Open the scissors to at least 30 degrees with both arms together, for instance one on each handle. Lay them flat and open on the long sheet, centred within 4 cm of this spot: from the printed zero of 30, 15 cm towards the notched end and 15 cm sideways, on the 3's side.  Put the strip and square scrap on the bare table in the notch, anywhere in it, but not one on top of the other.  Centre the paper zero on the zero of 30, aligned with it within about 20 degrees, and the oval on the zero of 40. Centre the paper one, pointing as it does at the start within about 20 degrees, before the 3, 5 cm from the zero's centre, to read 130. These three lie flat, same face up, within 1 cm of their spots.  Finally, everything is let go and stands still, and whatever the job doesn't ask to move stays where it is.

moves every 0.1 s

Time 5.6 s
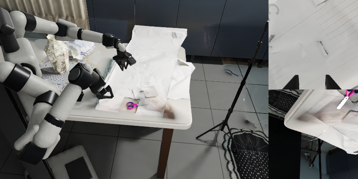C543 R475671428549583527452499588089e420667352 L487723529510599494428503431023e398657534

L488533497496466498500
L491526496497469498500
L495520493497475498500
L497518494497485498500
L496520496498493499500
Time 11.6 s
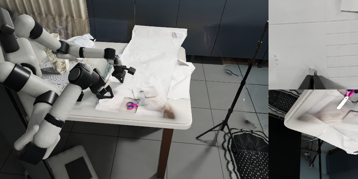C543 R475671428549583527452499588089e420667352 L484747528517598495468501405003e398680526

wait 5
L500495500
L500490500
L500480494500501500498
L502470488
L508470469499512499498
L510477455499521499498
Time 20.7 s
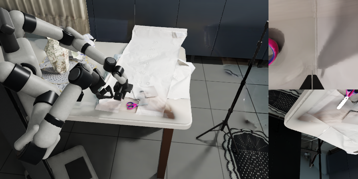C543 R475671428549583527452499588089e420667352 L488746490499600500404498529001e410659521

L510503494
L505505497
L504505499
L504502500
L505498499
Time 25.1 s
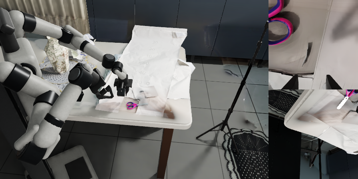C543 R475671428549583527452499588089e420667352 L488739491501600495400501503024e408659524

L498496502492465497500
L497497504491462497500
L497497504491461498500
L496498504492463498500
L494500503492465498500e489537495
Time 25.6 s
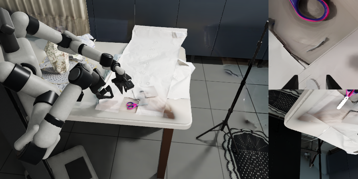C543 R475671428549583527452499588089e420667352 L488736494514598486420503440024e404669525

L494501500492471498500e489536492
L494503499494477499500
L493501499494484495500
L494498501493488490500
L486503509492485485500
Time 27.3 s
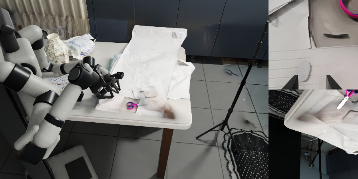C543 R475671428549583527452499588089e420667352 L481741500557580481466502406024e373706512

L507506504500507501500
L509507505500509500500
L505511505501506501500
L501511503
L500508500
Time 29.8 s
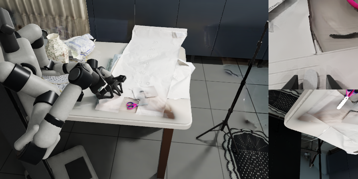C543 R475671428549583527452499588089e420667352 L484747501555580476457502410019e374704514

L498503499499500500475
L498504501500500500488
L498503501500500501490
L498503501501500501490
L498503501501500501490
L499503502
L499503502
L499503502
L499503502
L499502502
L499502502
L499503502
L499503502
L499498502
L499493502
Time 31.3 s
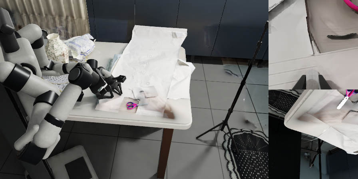C543 R475671428549583527452499588089e420667352 L483747500555580476457502410011e374704515

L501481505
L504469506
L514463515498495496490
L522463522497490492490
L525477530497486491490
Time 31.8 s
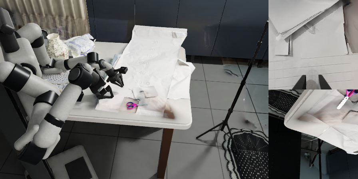C543 R475671428549583527452499588089e420667352 L487737511559579483467504406005e377703516

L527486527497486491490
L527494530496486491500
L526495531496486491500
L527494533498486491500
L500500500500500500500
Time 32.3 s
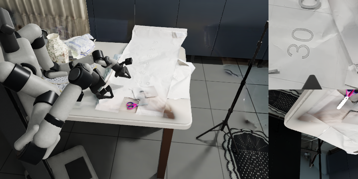C543 R475671428549583527452499588089e420667352 L497737527570571496490504401000e383706508

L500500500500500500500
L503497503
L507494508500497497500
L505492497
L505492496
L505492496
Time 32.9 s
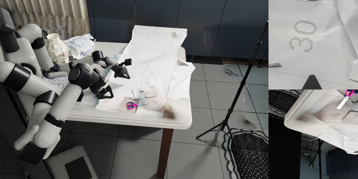C543 R475671428549583527452499588089e420667352 L496738528570572497492504400000e382706508

L505492497
L503494498
L502497499
L501497499
L498497496499502499525
L496498493499503500525
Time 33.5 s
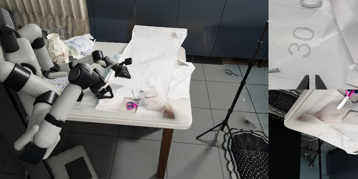C543 R475671428549583527452499588089e420667352 L497736527571570496491504401013e382706508

L489499485499507500519
L482502477498510501500
L475502472497512501500
L472503469497514501500
L475505472498513501500
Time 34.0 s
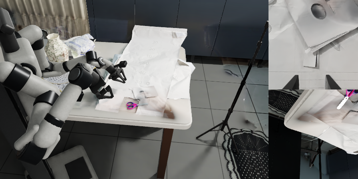C543 R475671428549583527452499588089e420667352 L489734515570569481472502404023e373707511

L479507478498511500500
L490509487498506500500
L497513494
L500509497
L498507498
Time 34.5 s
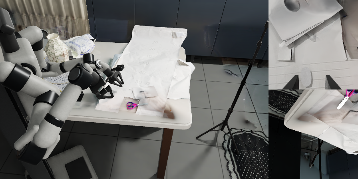C543 R475671428549583527452499588089e420667352 L486737510568568475465501406023e368707512

L498503499
L498504499
L499503499
L499503499
L499503499
L499502500
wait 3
L502503501501498501500
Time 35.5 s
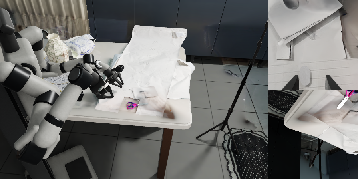C543 R475671428549583527452499588089e420667352 L486738510568569475465500406023e369708512

L504506501502496501500
L507511501502492501500
L508514503503490501500
L504516501501494501500
L501514500
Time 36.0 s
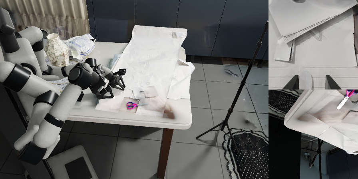C543 R475671428549583527452499588089e420667352 L488744510569570483474502404023e371709507

L501509502
L500506504
L500505504
L498507503
L497507503
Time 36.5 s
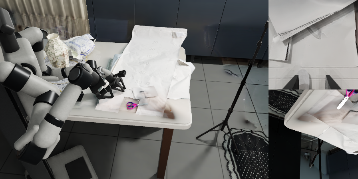C543 R475671428549583527452499588089e420667352 L489746509570569483474502404023e371710506

L497506503
L497506503
L497506503
L497506503
L497506503
L497505503
L497505503
L498501503
L500497503
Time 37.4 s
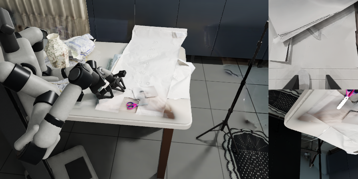C543 R475671428549583527452499588089e420667352 L489746509570569483474502403023e371710506

L500495504
L500493505
L501493507
L502494510
L502498508
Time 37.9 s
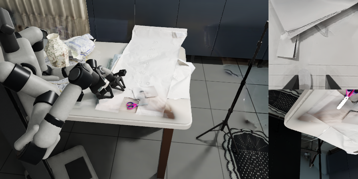C543 R475671428549583527452499588089e420667352 L488746512569571484475502403023e371710506

L502500505
L501503501
L499506500
L498505501
L498504500
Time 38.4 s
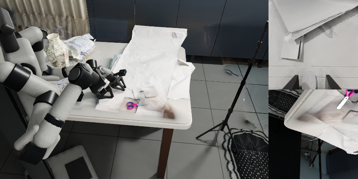C543 R475671428549583527452499588089e420667352 L489746512570570484474503403024e371710506

L497504500
L497504500
L498504500
L498504500
L497504500
L497504500
L498504500500500501476
L498504500500500501476
L498504501500499501489
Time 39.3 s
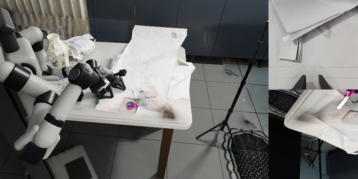C543 R475671428549583527452499588089e420667352 L489747512570569483474503403011e371710506

L498504501500499501490
L498504501500499501490
L497504501501500501490
L497504501
L498504501
L498503502
L497504502
L497503502
L498503502
L497504502
L497504502
L498502502
L498500502
L498496503
L498492503
L502490506500498500490
L507489509500497499490
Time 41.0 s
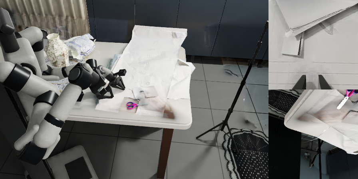C543 R475671428549583527452499588089e420667352 L488746513569571484476502403011e372710506

L511489514500495498490
L515490517500494497490
L518490520501494496490
L520490521501493495490
L500500500500500500490
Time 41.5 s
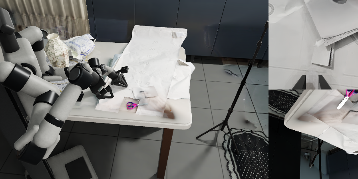C543 R475671428549583527452499588089e420667352 L492746519571569490485502401011e375710505

L500500500500500500490
L498499497
L502497500
L502497499
L502494499
L502490500
L501487500
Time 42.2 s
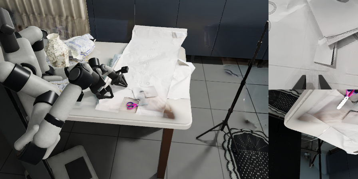C543 R475671428549583527452499588089e420667352 L492746519571570490485502401011e375710505

L501485500
L503484500
L503485500
L504487501
L505489501
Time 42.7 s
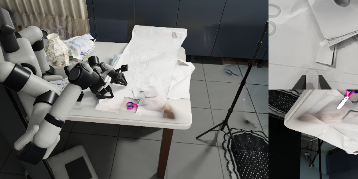C543 R475671428549583527452499588089e420667352 L492743520571570491485502401011e376709505

L507491504500499498490
L509492507500498497490
L512492512500496497490
L514491515501495496490
L518489518501494495490
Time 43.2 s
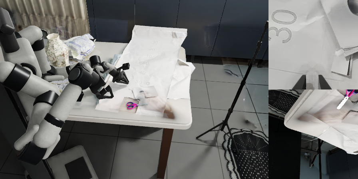C543 R475671428549583527452499588089e420667352 L495743524573569494491501400011e379709504

L519489519501493495490
L519490520501492496490
L519488519501493495490
L519488520501493495490
L518489521501493495490
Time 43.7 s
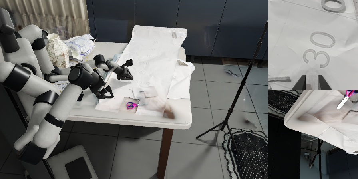C543 R475671428549583527452499588089e420667352 L502742533576565504504501400011e386707501

L518489520501494496490
L518489520501495496490
L518488521502494495490
L517489520502493495490
L516490519502493496490
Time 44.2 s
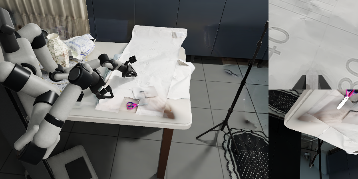C543 R475671428549583527452499588089e420667352 L508742543578561513515502401011e393704501

L517489520502493496490
L517488520502494495490
L517488518501494495490
L515491514501496497490
L515492510501498498490
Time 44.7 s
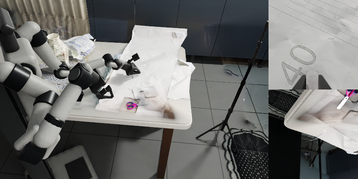C543 R475671428549583527452499588089e420667352 L514742550579558520524501403011e400699501

L514491508
L512491507
L508491505
L505490504
L504490504
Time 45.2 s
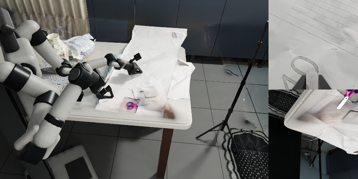C543 R475671428549583527452499588089e420667352 L516742551579558520524501403011e404696502

L503491504
L503491504
L503491503
L503493503
L502495502
L501496501
hold
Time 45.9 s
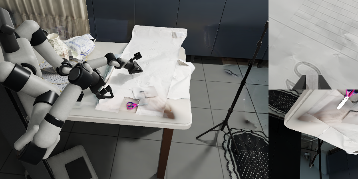C543 R475671428549583527452499588089e420667352 L517741552579557521524502403011e404696502

hold
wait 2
L502501501
L503502503
L505503503
L506503503
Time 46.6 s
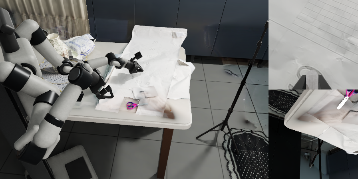C543 R475671428549583527452499588089e420667352 L518741553579557521525502403011e406694503

L506503502
L505502502
L504504502
L503506501
L502506500
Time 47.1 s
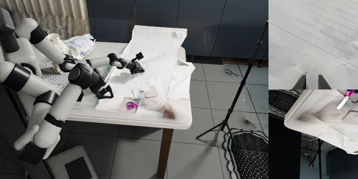C543 R475671428549583527452499588089e420667352 L520743554579557521525502403011e409690504

L501505500
L500504500
L500504500
L500503500
hold
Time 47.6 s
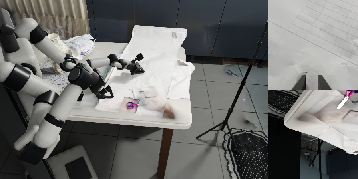C543 R475671428549583527452499588089e420667352 L521744554579557521525502403011e409689504

hold
hold
L500501499500500500538
L500501499500500500538
L500501499500500500531
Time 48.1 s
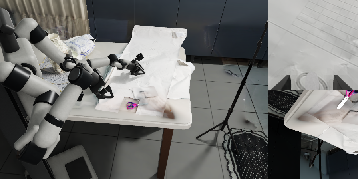C543 R475671428549583527452499588089e420667352 L521744554580557522525502403042e409689504

L499501499500500501510
L499501500
hold
hold
hold
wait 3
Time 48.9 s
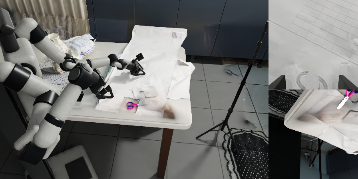C543 R475671428549583527452499588089e420667352 L520744554579557522525502403047e409689504

R500500500500500500460 L500498500
R500500500500500500460 L501497500
R500500500500500500460 L501495499
R500500500500500500466 L501493499
R500500500500500500481 L501490499
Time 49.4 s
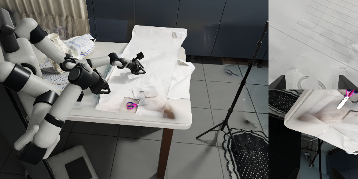C543 R475671428549583527452499588023e420667352 L521741555579557522525503403047e409690504

R500500500500500500494 L499493499
L494494497
L491491495
L492493494499503501500
L493498495499506503500
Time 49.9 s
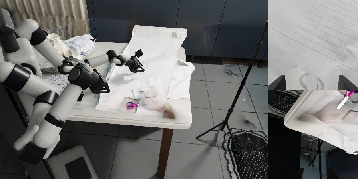C543 R475671428549583527452499588019e420667352 L519737553579558521523504403047e405693505

L490494496499512508500
L488487494499517511500
L484475497500522515500
L480467499501526517500
L479467502501525517500
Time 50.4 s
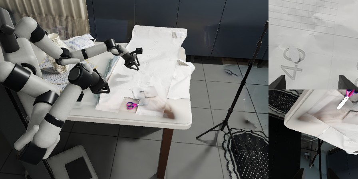C543 R475671428549583527452499588019e420667352 L510730549563577493486502401047e401687518

L479472505501522515500
L481477503502518512471
L480482504504515510471
L472476504506518511483
L466468504509523513500
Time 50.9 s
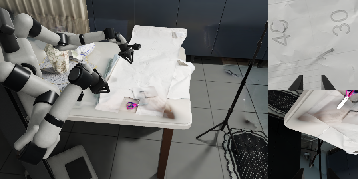C543 R475671428549583527452499588019e420667352 L498720548539590480453501412016e396670533

L461454511512526513500
L457449513513528513500
L459457514511524512500
L464466513509520511500
L474478508506514508500
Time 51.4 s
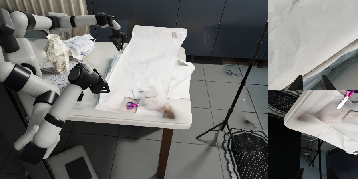C543 R475671428549583527452499588019e420667352 L480700553512598486421501438017e386650544

L482485504504510505500e490471504
L491493501502506503500e495479502
L497495502
L500497503
hold
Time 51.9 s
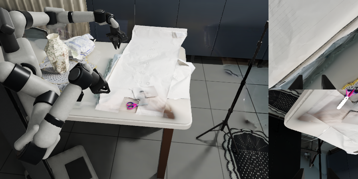C543 R475671428549583527452499588019e420667352 L476697553507599487417499444017e384643544

hold
R501500500501500501500e500500500
R502499501504502502500e500502500
R504498503508504505500e500504501
R508495505513506508500e500506501
R511492505517508510500e501508502
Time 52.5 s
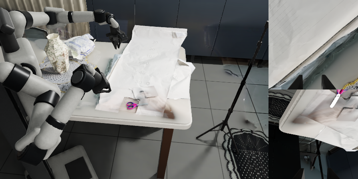C543 R477671430543583535457485589019e420669352 L476697553507599487417499445017e384643544

R515490505520510512500e500511503
R519487506524511513500e501513504
R523484507528512514500e501515505
R528481505531514515500e501517506
R534480502533515517500e503518508
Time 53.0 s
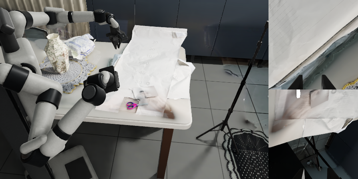C543 R487665434532571563486438577019e420676354 L476697553507599487417499445017e384643544

R540479500535516518500e505519510
R545481498537516518500e506520512
R550484495538517519500e508521514
R555490493538517520500e509522517
R557496493537517521500e512522520
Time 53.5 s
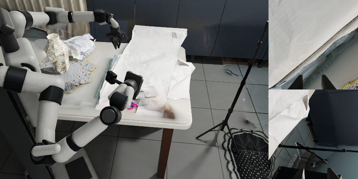C543 R511659434534533588532408522019e424686361 L476697553507599487417499444017e384643544

R559504495536518523500e513521522
R559514499534517524500e514520525
R557525507531516525500e516519528
R553534516528515526500e517517530
R546540528524514526500e518515532
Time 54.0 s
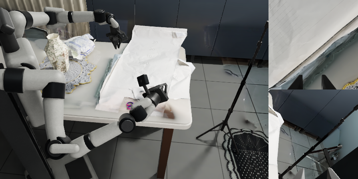C543 R539672439551506586569437463019e431695374 L476697553507599487417499444017e384643544

R538546540520512527500e518512534
R527550552516509527500e519509535
R517550562511507526500e519506536
R506548570507504525500e518504536
R494543575503502522500e517501536
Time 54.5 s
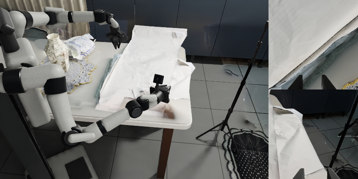C543 R547699469557517581582484445019e439699391 L476697553507599487417499444017e384643544

R484539576499501520500e516499535
R476535574496499518500e514497534
R470529570493497515500e513495533
R467524563491496512500e512493530
R465519556491496509500e510492528
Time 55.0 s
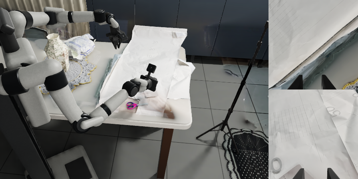C543 R531717504545541579586502450019e445697407 L476697553507599487417499444017e384643544

R466516547490496507500e508493525
R468513539490496505500e507493522
R472509531491496503500e506493518
R478506523493497502500e504494514
R484506515494498501500e503496510
